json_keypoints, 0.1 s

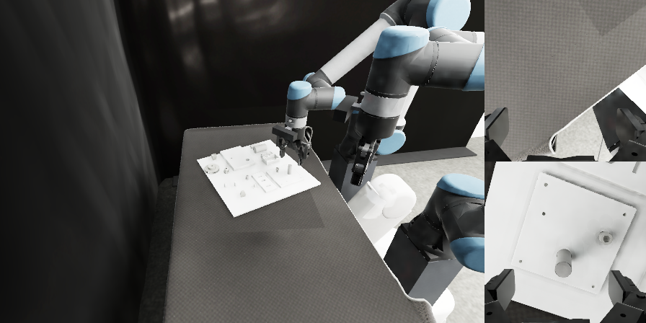R 352 -135 86, 0 0 -100, 62 -79 0, 75. L 325 253 311, 0 0 -100, -66 -75 0, 85. Camera 672 709 696, -12 -81 -57, -99 15 -1
{"right": {"points": [351.3, -135.3, 205.9, 322.1, -97.8, 85.9, 380.9, -172.8, 85.9]}, "left": {"points": [324.8, 252.7, 431.4, 290.5, 213.5, 311.2, 359.7, 292.4, 311.5]}}

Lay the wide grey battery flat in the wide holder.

{"right": {"points": [352.0, -135.5, 215.0, 315.1, -105.7, 94.9, 389.9, -165.2, 95.2]}, "left": {"points": [324.8, 252.8, 431.3, 290.5, 213.5, 311.2, 359.6, 292.5, 311.5]}}
